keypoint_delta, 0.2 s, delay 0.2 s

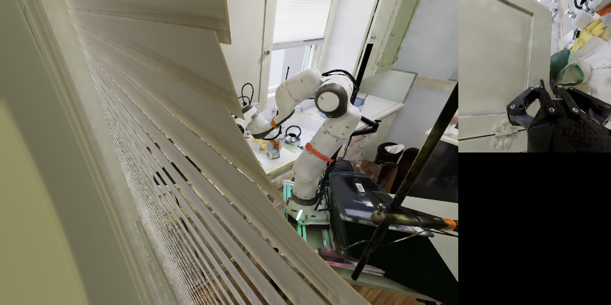R 20 568 1217, -5 26 96, 25 94 -24, 23. Camera 938, 0 56 83, 100 0 0

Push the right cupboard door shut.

R598504549526490502528498499
